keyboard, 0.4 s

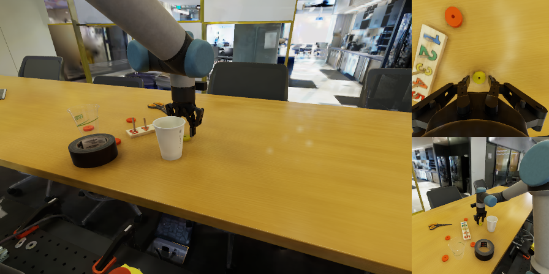R -70 291 635, 0 100 0, 89 0 -46, 48. Camera 324, 0 44 90, 100 0 0

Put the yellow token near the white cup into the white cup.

> f6 s1
